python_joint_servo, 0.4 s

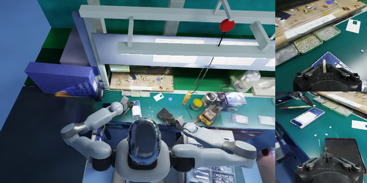R joints -29 5 -44 120 58 -5 -2, 381 -190 46, 52 55 -65, 72 -69 -1, 2. L joints 17 -42 36 -106 -73 41 -21, 534 63 43, 54 -40 -74, -60 -80 -1, 9. Camera -145 28 1368, 52 0 -86, 1 -100 1
right.servo_j([-0.510, 0.095, -0.773, 2.092, 1.010, -0.088, -0.030])
right.gripper.move(0.002)
left.servo_j([0.291, -0.739, 0.621, -1.850, -1.268, 0.722, -0.375])
left.gripper.move(0.009)

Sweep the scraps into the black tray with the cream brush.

right.servo_j([-0.541, 0.015, -0.806, 2.109, 0.891, 0.017, -0.158])
right.gripper.move(0.000)
left.servo_j([0.268, -0.916, 0.670, -1.830, -1.446, 0.688, -0.728])
left.gripper.move(0.005)
